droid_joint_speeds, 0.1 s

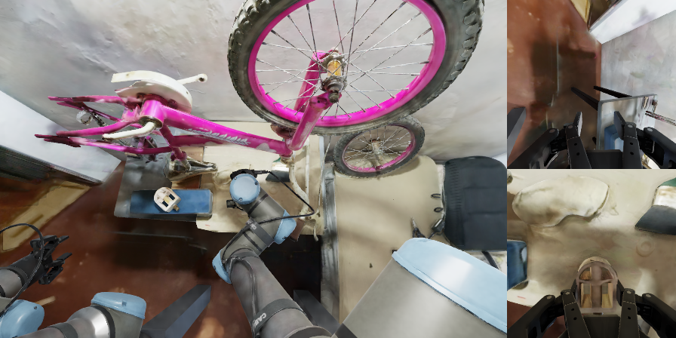R joints -42 -128 -114 -28 91 39, 463 14 52, 2 0 -100, 16 -99 0, 58. L joints -7 -101 -150 -16 63 -10, 291 598 142, 47 2 -88, 88 4 47, 56. Camera 348 -30 923, 28 3 -96, 4 -100 -2

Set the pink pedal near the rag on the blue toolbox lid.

[0.15, 0.08, 0.27, -0.37, 0.00, 0.16, 0.80, 0.00, 0.00, 0.00, 0.00, 0.00, 0.00, 0.36]
